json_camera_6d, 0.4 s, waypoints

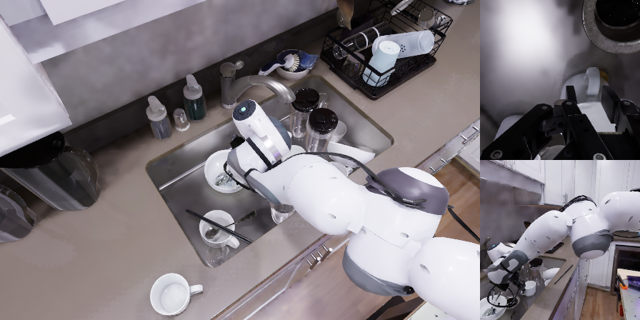R 134 5 1117, 37 40 84, -36 -77 52, 32. Camera 841, 0 -53 -85
{"arm": {"position": [0.134, 0.005, 1.117], "rotation": [-0.859, 0.492, 0.139, -0.358, -0.773, 0.523], "gripper": 0.032}}

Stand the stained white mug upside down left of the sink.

{"arm": {"position": [0.121, 0.002, 1.121], "rotation": [-0.870, 0.470, 0.146, -0.344, -0.792, 0.504], "gripper": 0.032}}
